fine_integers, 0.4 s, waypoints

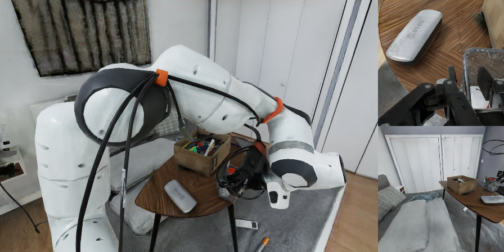R 417 -131 108, 1 83 -55, 99 6 11, 31. Camera -73 -339 590, 72 53 -44, 58 -81 -3
41678,-13111,10821,-15467,-17420,-9471,3087

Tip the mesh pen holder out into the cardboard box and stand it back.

41666,-12563,10367,-15723,-17515,-9496,0
